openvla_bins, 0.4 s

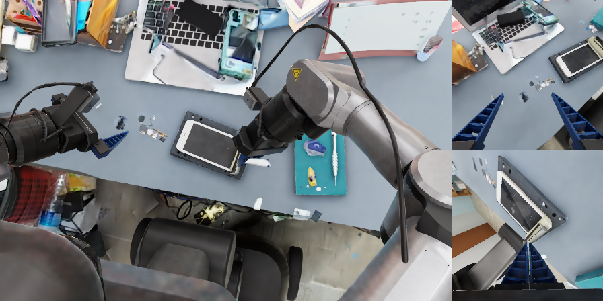R 35 27 808, -46 47 76, 83 -8 55, 2. L -258 -73 819, 53 -30 79, 66 73 -17, 100. Camera 863, -13 -12 -98

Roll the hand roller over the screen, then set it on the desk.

122 126 128 128 127 128 0 128 128 128 128 128 128 255
